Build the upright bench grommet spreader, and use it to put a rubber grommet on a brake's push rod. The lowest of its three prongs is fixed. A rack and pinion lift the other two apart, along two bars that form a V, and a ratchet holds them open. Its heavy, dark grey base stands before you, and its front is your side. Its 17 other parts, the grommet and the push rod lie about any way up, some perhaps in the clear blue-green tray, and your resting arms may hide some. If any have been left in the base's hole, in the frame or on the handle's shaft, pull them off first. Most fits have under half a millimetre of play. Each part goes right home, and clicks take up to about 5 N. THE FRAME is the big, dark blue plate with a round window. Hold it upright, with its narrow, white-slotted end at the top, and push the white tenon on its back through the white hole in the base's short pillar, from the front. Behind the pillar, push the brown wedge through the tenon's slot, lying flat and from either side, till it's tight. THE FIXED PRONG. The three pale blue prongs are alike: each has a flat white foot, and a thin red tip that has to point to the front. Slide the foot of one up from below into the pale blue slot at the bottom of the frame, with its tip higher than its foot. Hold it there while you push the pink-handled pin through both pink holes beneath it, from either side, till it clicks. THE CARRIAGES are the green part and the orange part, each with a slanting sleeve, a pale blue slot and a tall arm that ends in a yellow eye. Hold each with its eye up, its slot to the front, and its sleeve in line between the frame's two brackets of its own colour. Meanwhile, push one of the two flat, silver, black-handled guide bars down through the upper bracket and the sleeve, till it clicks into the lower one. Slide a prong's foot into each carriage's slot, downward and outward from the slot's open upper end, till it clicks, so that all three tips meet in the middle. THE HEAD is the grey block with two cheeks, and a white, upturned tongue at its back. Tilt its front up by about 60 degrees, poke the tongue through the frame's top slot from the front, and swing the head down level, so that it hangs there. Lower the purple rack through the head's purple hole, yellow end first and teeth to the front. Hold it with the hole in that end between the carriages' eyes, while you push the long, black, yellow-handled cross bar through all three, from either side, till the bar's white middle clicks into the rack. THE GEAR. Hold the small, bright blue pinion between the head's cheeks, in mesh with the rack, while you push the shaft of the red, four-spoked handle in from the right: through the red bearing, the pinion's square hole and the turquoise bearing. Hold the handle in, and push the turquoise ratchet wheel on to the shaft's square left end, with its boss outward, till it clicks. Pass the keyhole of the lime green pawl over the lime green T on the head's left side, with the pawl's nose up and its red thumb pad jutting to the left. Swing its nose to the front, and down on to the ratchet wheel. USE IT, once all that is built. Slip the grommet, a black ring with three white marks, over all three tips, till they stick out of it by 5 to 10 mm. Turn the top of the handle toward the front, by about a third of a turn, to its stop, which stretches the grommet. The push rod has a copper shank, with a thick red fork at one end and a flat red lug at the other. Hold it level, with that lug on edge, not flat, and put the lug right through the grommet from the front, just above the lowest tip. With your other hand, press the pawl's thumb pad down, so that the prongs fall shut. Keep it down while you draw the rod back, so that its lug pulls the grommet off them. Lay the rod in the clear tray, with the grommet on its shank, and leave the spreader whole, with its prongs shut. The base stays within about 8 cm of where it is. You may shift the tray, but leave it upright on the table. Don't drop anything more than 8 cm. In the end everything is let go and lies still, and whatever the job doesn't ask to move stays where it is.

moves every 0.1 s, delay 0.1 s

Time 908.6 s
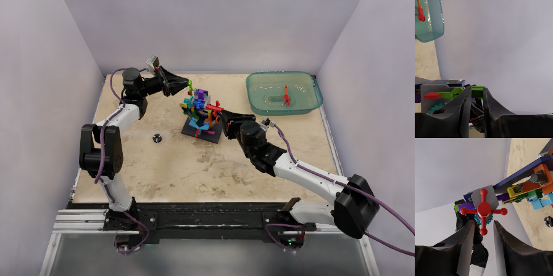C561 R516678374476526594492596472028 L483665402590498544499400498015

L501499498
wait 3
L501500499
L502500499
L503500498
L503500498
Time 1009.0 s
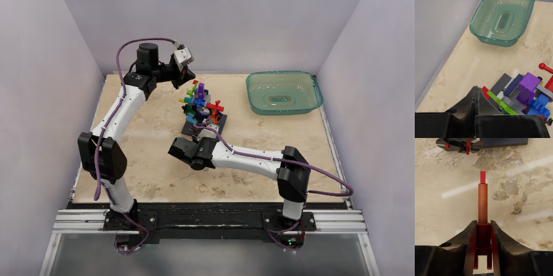C561 R490709348501573568592526470020 L490663406585529545541519411000

R482511510506502498490
R484512510505501498490
R484512509505501498490
R484512509505501498490
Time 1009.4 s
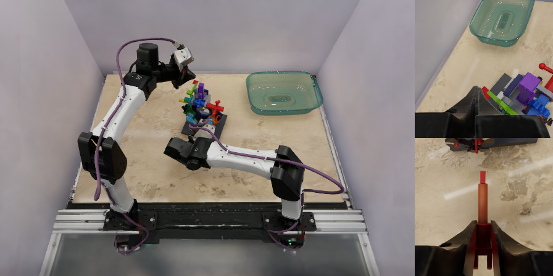C561 R487709349501573569591527470020 L490663406585529545541519411000

R485511508505501498490
R487510507505501497490
R490510506505501497490
R492510506504500497490
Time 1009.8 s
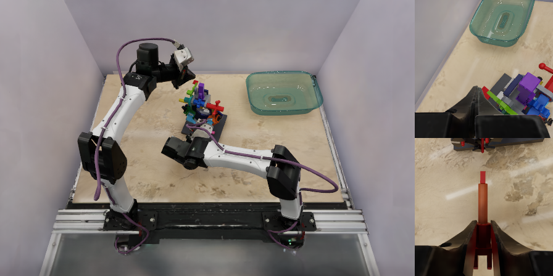C561 R484710350501572569591528469020 L490663406585529545541519411000

R494510505504500496490
R494510505504500496490
R494509504504500497490
R496505503503500498490
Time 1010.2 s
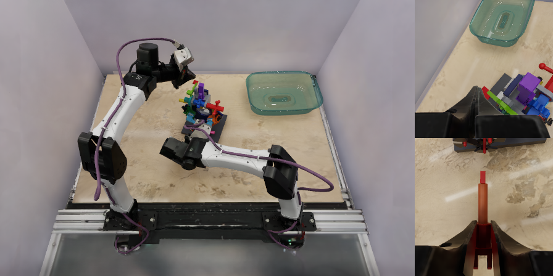C561 R483712351502571570591527469020 L490663406585529545541519411000

R498500502
R500497502
R500498501
hold
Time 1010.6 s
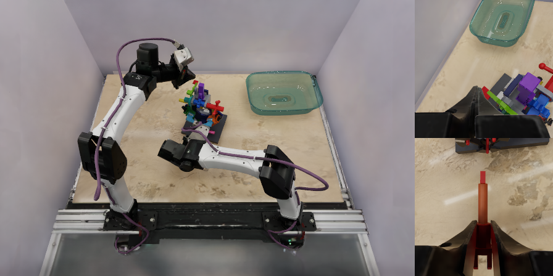C561 R483713352503569572591527470020 L490663406585529545541519411000

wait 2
R501500501499500499490
R501501502499500497490
R502501503499500496490
R505505503499500493490
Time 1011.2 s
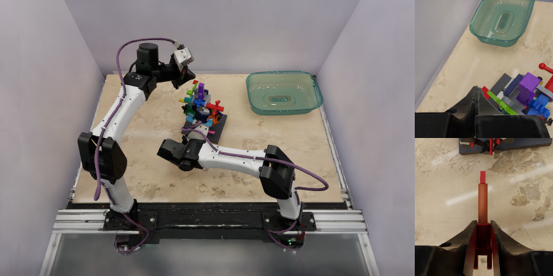C561 R481711352502569573591529470020 L490663406585529545541519411000

R510507503499501491490
R512507504499501491490
R512506504499501491490
R513506505499501491490
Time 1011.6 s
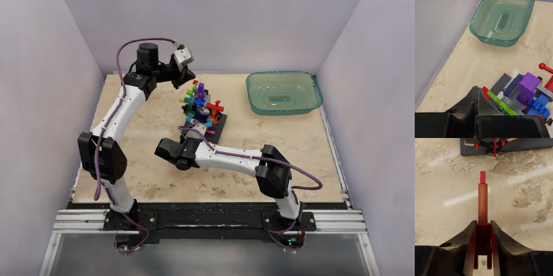C561 R481712353504569573592526470020 L490663406585529545541519411000

R512505505499501491490
R512506505499501490490
R512506505498501490490
R513506505498501490490
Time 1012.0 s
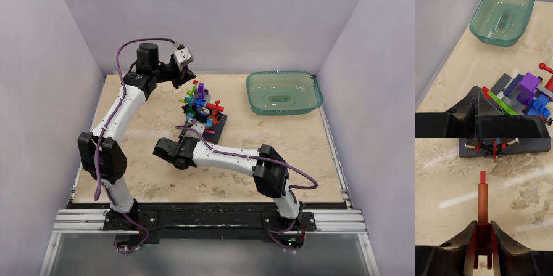C561 R481712354507568573593522470020 L490663406585529545541519411000

R514506505498501490490
R515506505499501490490
R515506506499502490490
R515506507499502490490
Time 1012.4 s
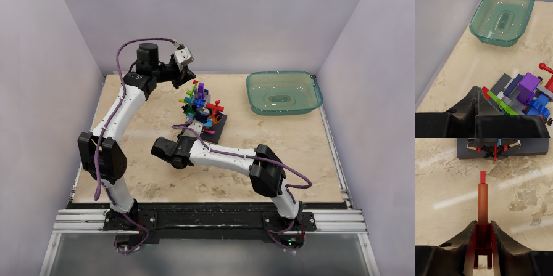C561 R481712354510568573594518471020 L490663406585529545541519411000

R515505508499502491490
R516504509499502492490
R516504509499501494490
R515503510499501494490
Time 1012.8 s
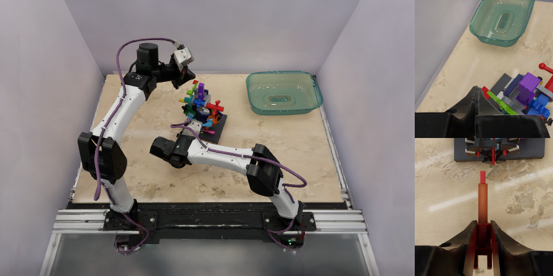C561 R481713356513567573594515470020 L490663406585529545541519411000

R514504510498501495490
R513504509499501496490
R512504508499501496490
R510504505499501497490
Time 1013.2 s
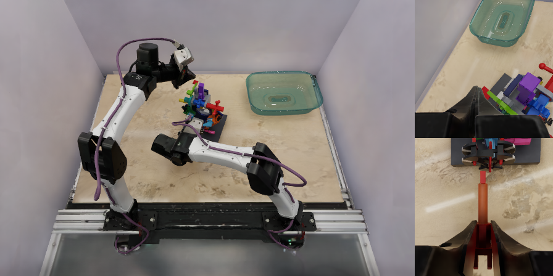C561 R483712358514567573595512470020 L490663406585529545541519411000

R509504504499501497490
R508504504
R508504504
R508504503
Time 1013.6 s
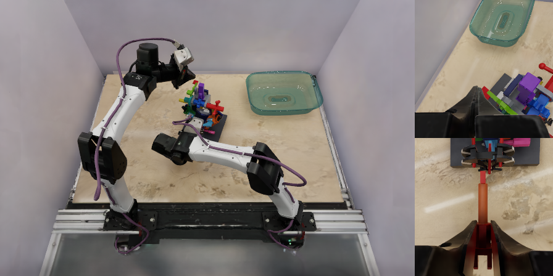C561 R483712358515567573595512470020 L490663406585529545541519411000

R507504502
R505504499
R504503498
R503502498
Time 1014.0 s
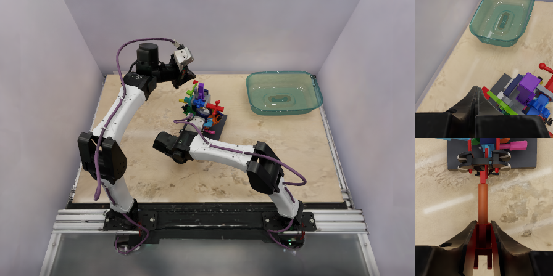C561 R485713359516567572594511469020 L490663406585529545541519411000

R502501498
R502501499
R501501499
hold
hold
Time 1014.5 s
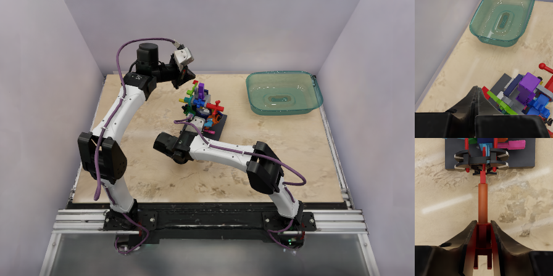C561 R485714359517567572594510469020 L490663406585529545541519411000

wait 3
R500499501
R500499502
R501499503
R501499504
R501499505
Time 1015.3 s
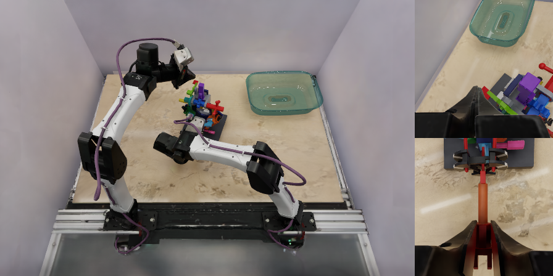C561 R486714359517567572595509469020 L490663406585529545541519411000

R501499506
R501499506
R501499506
R499499505
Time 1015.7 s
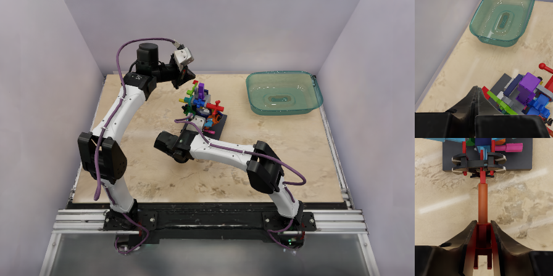C561 R486714360518567572595508469020 L490663406585529545541519411000

R499499504
R498498504
R497498503
R497499503501500503490
R497498503501500503490
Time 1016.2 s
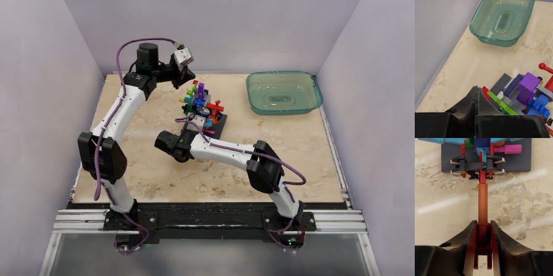C561 R487714360518567572595508469020 L490663406585529545541519411000

R498498502
R498496501
R499496500
R499496499
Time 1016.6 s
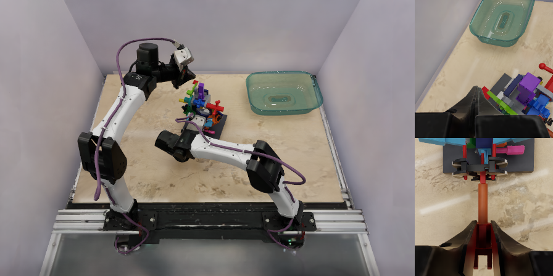C561 R486714361517567572595509469020 L490663406585529545541519411000

R500496499
R500496499
R500496499
R499494499
R498493498
R498494498
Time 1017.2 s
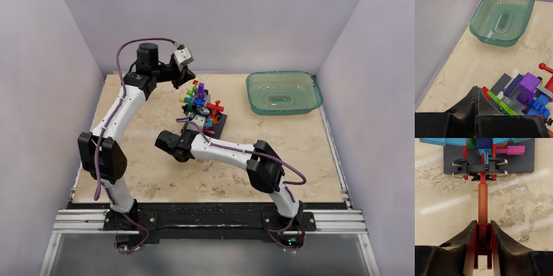C561 R486714361517567572595509469020 L490663406585529545541519411000

R498494497
R499495497
R499495497
R499496498
R498496498
R498496498
R497495498
R498495499
R498494500
R499494500
R499495500
R498495499
R498495499
R498495499
R498495499
R499495499
R499496499
hold
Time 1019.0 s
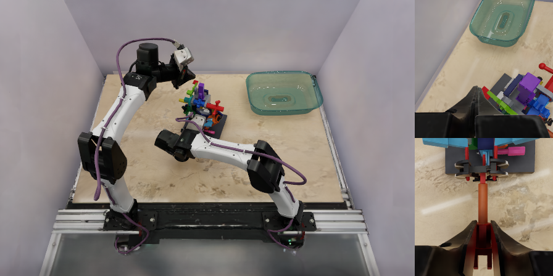C561 R486713361517567572595510469020 L490663406585529545541519411000

hold
hold
hold
hold
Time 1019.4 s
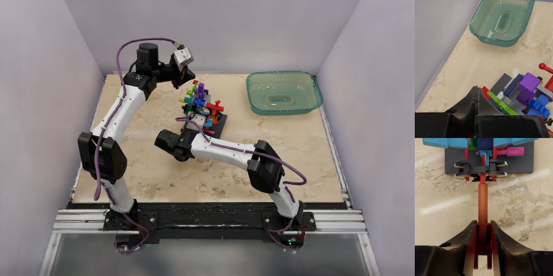C561 R486713361517567572595509469020 L490663406585529545541519411000

hold
R500500501
R500500503
R501501504
R501501504
R501502505
R501502506
R501503505
R500503504
R499503503
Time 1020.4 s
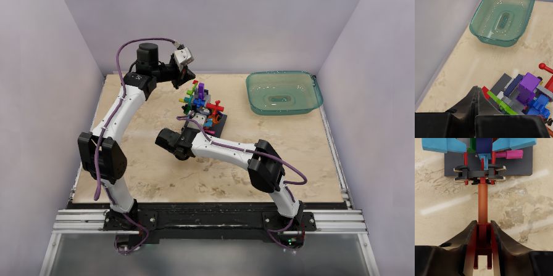C561 R487713362517567572595509469020 L490663406585529545541519411000

R499504502
R499504502
R500504502
R501504501
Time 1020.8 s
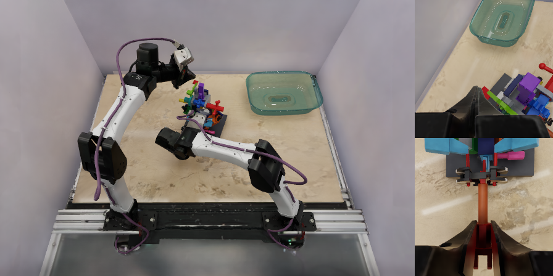C561 R486713363517567573595510469020 L490663406585529545541519411000

R501504500
R501502499
hold
hold
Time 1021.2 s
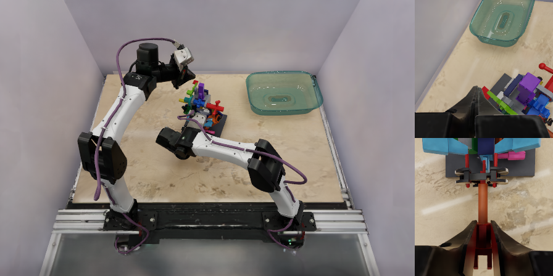C561 R487713363516567572595510469020 L490663406585529545541519411000

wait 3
R501500501
R501501502
R501501504
R501501505
R502501506
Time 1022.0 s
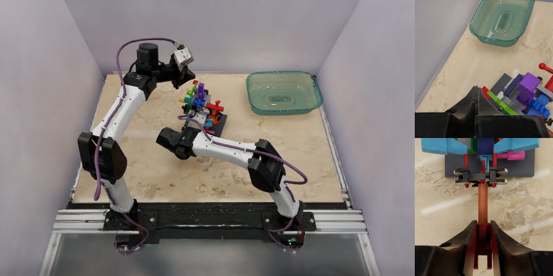C561 R487714363516567572595510469020 L490663406585529545541519411000

R502501506
R501501506
R501501506
R501500506
